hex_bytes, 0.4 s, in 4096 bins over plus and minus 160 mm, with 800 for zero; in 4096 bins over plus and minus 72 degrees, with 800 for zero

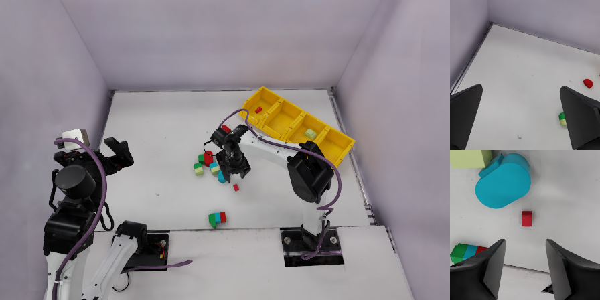R 38 874 404, -5 100 8, 93 2 36, 47. L -325 580 354, -18 13 98, 96 -18 20, 95. Camera 947, 0 86 51, 100 0 0

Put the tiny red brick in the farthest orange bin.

7FB8008067F57FA8017D9800800800800800800000
